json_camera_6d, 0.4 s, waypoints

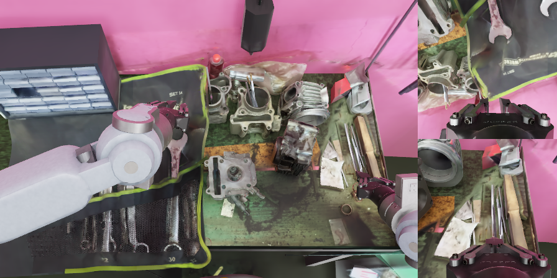R 385 89 947, -4 -30 95, 100 -7 2, 0. L -65 -77 810, 18 -33 93, -97 -24 10, 20. Camera 918, 0 -39 -92
{"right": {"position": [0.385, 0.089, 0.947], "rotation": [-0.055, -0.951, -0.304, 0.998, -0.065, 0.022], "gripper": 0.000}, "left": {"position": [-0.065, -0.077, 0.810], "rotation": [-0.189, 0.913, 0.361, -0.966, -0.238, 0.099], "gripper": 0.020}}

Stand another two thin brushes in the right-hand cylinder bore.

{"right": {"position": [0.381, 0.088, 0.928], "rotation": [-0.051, -0.956, -0.289, 0.998, -0.061, 0.024], "gripper": 0.000}, "left": {"position": [-0.065, -0.076, 0.811], "rotation": [-0.189, 0.913, 0.361, -0.966, -0.238, 0.099], "gripper": 0.020}}
